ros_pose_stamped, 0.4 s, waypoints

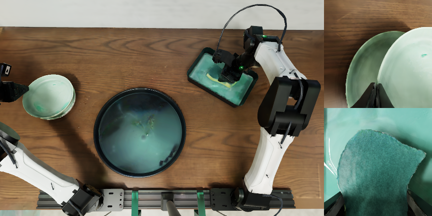R 481 -241 49, 11 29 -95, 89 -46 -4, 52. L 391 538 96, 52 -41 -75, -20 -91 36, 3. Camera 63 32 788, 34 -2 -94, 0 -100 2
right_pose: {position: {x: 0.4814, y: -0.2413, z: 0.0487}, orientation: {x: -0.845, y: -0.510, z: -0.123, w: 0.100}}
right_gripper: {position: 0.0524}
left_pose: {position: {x: 0.3906, y: 0.5384, z: 0.0957}, orientation: {x: 0.933, y: -0.044, z: 0.290, w: 0.206}}
left_gripper: {position: 0.0027}

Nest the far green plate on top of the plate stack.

right_pose: {position: {x: 0.4848, y: -0.2382, z: 0.0589}, orientation: {x: -0.842, y: -0.513, z: -0.136, w: 0.095}}
right_gripper: {position: 0.0169}
left_pose: {position: {x: 0.3984, y: 0.5520, z: 0.0755}, orientation: {x: 0.922, y: -0.019, z: 0.326, w: 0.209}}
left_gripper: {position: 0.0000}
